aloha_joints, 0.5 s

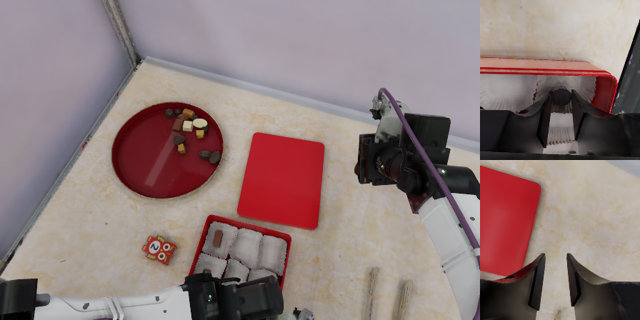R joints 14 122 108 -35 -5 -8, 527 -162 136, 59 26 -76, 40 -92 0, 32. L joints -60 100 55 -19 17 17, 148 -26 29, -4 -52 -85, -98 -12 13, 28. Camera 152 1 750, 43 15 -89, 33 -94 0
[-1.050, 1.737, 0.964, -0.327, 0.291, 0.302, 0.31, 0.248, 2.121, 1.883, -0.615, -0.095, -0.140, 0.36]

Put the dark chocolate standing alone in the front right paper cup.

[-1.050, 1.732, 0.963, -0.325, 0.292, 0.302, 0.48, 0.248, 2.121, 1.883, -0.615, -0.095, -0.139, 0.36]
